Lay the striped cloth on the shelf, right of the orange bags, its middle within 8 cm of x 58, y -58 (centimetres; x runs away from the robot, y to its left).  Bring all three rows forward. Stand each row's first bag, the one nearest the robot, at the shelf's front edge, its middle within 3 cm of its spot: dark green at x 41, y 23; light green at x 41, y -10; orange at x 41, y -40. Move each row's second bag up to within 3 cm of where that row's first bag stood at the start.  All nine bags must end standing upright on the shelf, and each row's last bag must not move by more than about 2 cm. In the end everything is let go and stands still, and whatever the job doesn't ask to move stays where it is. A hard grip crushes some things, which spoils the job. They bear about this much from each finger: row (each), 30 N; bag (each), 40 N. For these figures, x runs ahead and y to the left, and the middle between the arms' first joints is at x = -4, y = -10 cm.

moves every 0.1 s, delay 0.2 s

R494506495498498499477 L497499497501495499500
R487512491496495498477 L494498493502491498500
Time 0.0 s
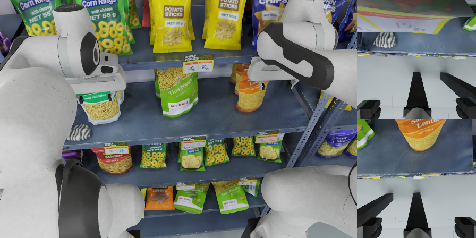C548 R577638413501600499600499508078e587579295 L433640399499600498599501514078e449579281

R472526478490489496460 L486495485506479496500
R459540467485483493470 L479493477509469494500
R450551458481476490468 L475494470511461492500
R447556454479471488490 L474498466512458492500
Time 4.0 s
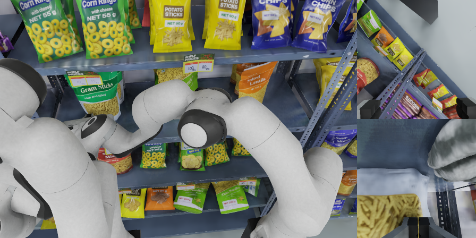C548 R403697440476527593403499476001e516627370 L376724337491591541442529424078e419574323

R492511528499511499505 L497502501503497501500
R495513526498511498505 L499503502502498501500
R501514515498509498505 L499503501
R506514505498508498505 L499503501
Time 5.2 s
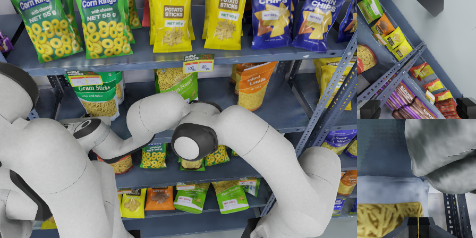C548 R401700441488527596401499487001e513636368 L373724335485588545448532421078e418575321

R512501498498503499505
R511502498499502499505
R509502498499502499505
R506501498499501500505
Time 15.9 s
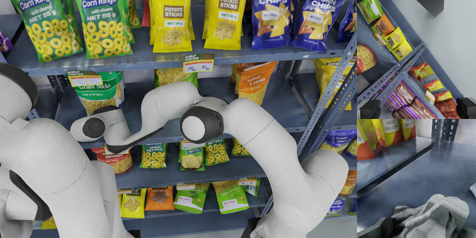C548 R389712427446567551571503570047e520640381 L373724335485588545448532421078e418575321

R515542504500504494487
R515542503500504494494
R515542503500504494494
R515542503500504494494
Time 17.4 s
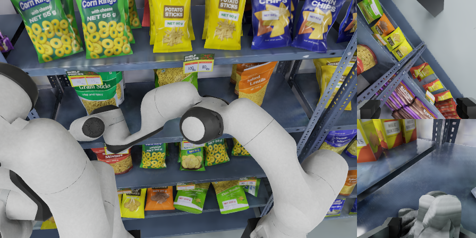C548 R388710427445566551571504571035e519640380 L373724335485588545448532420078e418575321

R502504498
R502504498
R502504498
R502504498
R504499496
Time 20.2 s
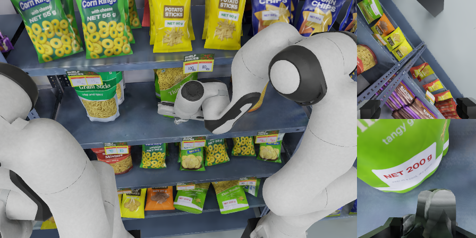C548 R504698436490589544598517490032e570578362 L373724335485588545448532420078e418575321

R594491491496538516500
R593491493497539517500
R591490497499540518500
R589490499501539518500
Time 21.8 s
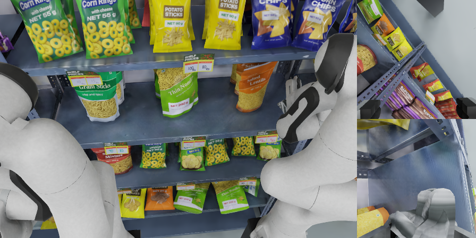C548 R612692447506581559499559419032e594575355 L373724335485588545448532420078e418575321

R508522578502503503500
R504525574501503503500
R502523561500503502500
R501520550500503502500
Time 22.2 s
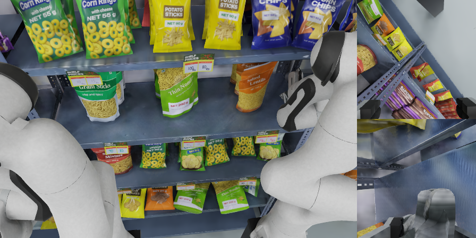C548 R618696465507579561496561421032e599581369 L373724335485588545448532420078e418575321

R500513537500503502500e507518523
R499507527500503502500
R498502517500502501514
R500498510
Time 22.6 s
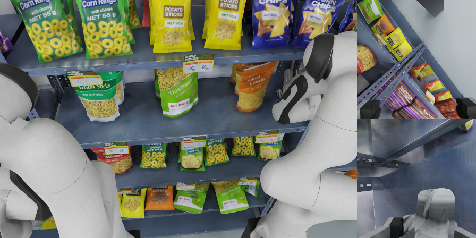C548 R618703478507579561495561421032e601588380 L373724335485588545448532420078e418575321

R502497506500502501524
R501496506500502501515
R501496506500502501524
R500496506500502500514
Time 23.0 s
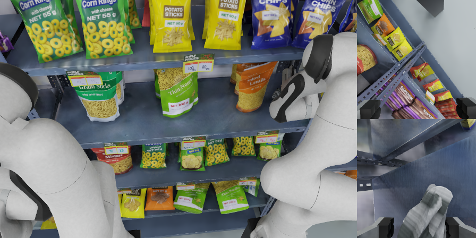C548 R618704480506579561495561421057e601589381 L373724335485588545448532420078e418575321

R499493505502501500509
R499491502505500499500
R498485498509500499500
R498480495512500498500
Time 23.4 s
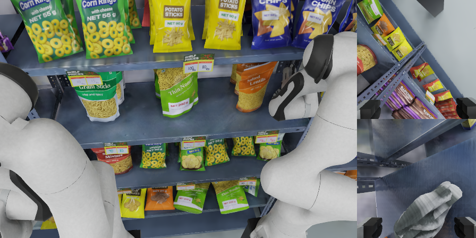C548 R618703481507578562493562422078e602589381 L373724335485588545448532420078e418575321

R496479483511500498500
R494480473509500499500
R491479462506500499500
R490477455503501499500
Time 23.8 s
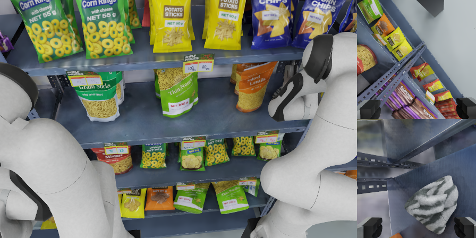C548 R619698482507571570494570429078e601589381 L373724335485588545448532420078e418575321

R490478458e491475466
R491479463e492477467
R492483472
R495488480
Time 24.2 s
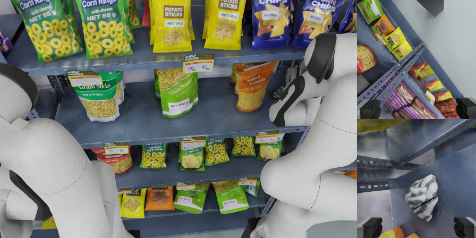C548 R618695474508569572494572431078e600586377 L373724335485588545448532420078e418575321

R497493485
R497495489
R496496490
R496496491
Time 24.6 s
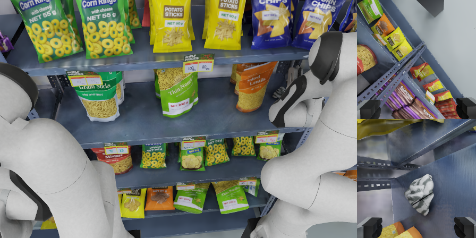C548 R617692470508569572495572431078e600583372 L373724335485588545448532420078e418575321

R497495491
R498495493
R499496496
R500498498
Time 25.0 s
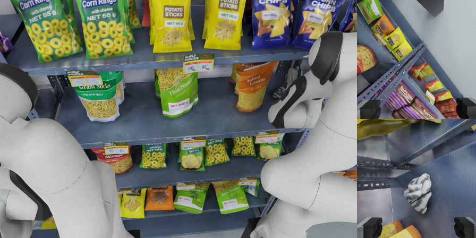C548 R617692468508569572494572431078e599582372 L373724335485588545448532420078e418575321

hold
hold
R501501502
R501501502
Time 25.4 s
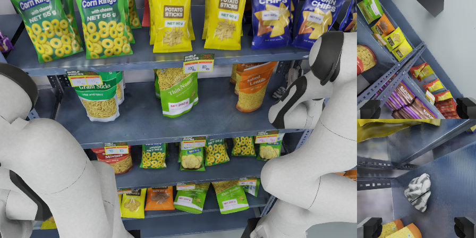C548 R616691467509569572494573431078e599581370 L373724335485588545448532420078e418575321

R500501502
R500501502
R500501502
R500501502
R500501502
R500501502
R500501502
R500501502
R500501502
R501501502
R501501502
R499500494
R498498486
R496494466
R493490446
R490487432496499498500
R486484426493498496500
R483485435488497494500
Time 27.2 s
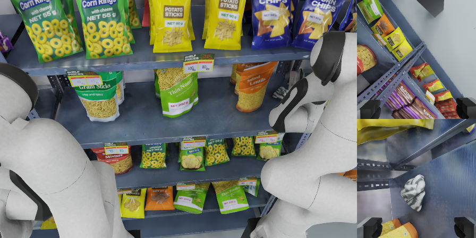C548 R617691461509569572493573432078e598580368 L373724335485588545448532420078e418575321

R481489446484497492500
R481488462485498493500
R480485475489498496500
R479481485494499499500
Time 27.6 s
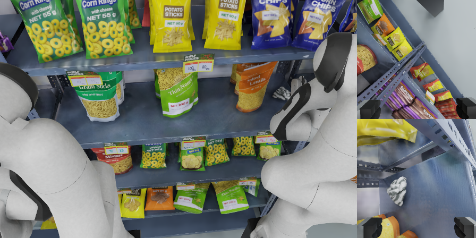C548 R615690446512575565499566425078e593574355 L373724335485588545448532420078e418575321

R480480489497499501500
R481479491499500503500
R480479492500501504500
R480479492500500504500
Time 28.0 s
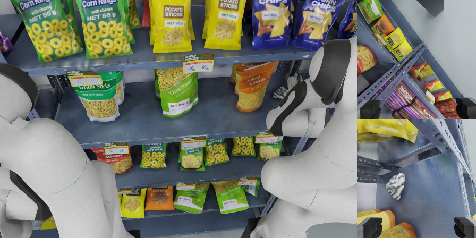C548 R610685444513578561504561421078e587571345 L373724335485588545448532420078e418575321

R479479492500500504500
R478482491499499505500
R477484490499499506500
R476488490499499507500
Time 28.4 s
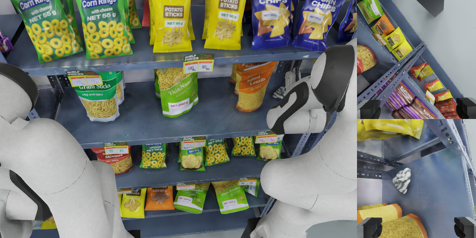C548 R606680444511577562502563422078e586571339 L373724335485588545448532420078e418575321

R475491490499499508500
R474493490498498508500
R474495489498498508500
R474495489498498509500
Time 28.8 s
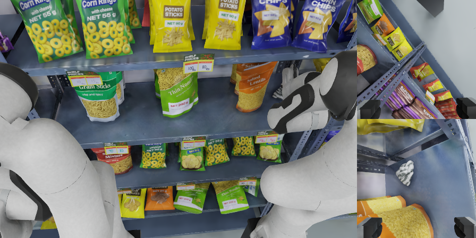C548 R601676445506578563501563422078e588570334 L373724335485588545448532420078e418575321

R474494490498498509500
R472495489498497509500
R470496488498497510500
R462501487496495512500
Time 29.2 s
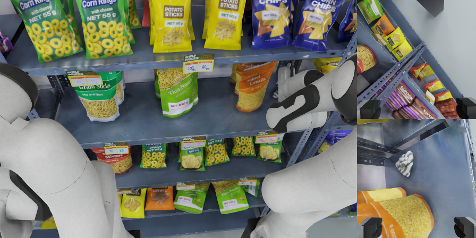C548 R596675445499578562499562422078e593571331 L373724335485588545448532420078e418575321

R455507485494494513500
R445515482491492515500
R438521479489490515500
R434529476487488513500
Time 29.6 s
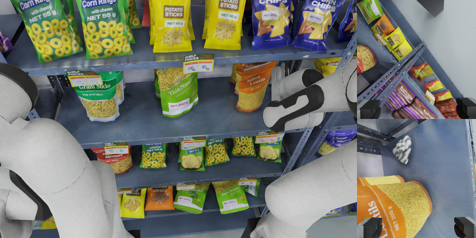C548 R587676444490579560498560420078e598572330 L373724335485588545448532420078e418575321

R432535474485486511500
R434541473485483504500
R438545474486481497500
R450545479489479485500
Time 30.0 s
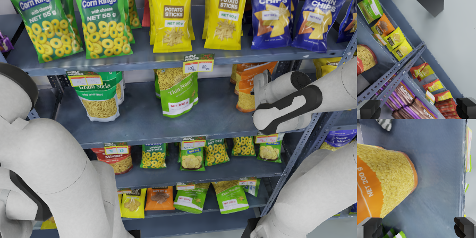C548 R569684439476584549504551414078e604573336 L373724335485588545448532420078e418575321

R462545486492479475500
R479540496496481468500
R490536504499482463500
R505533511496484462500e447504529
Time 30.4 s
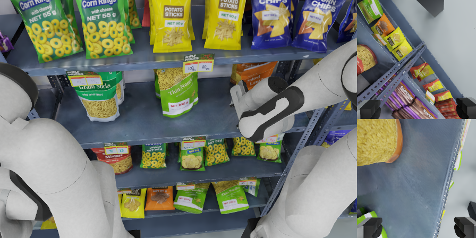C548 R553693432476590537529543414078e598573345 L373724335485588545448532420078e418575321

R513524511496489470500e469505522
R513512512498495481500
R508503509500499491500
R507500503501500495500
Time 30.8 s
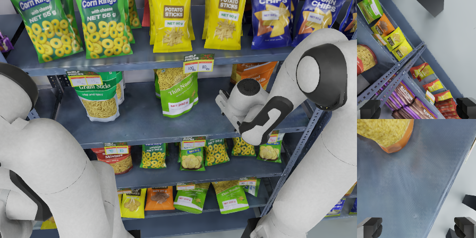C548 R551702433499594533554528421078e581573351 L373724335485588545448532420078e418575321

R507500500501501497500
R507500499500502497500
R505500499
R503499500
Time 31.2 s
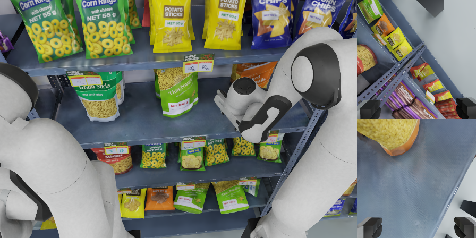C548 R552703435503594533557526422078e580573352 L373724335485588545448532420078e418575321

hold
hold
hold
hold
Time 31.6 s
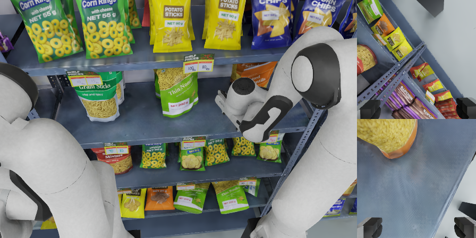C548 R553703435505594533557524421078e580573352 L373724335485588545448532420078e418575321

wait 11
R500501498
R500501498
R500501498
R500501498
R495500503501502504500
R491499507503505508500
R484496518507510514500
R479495528509514519500
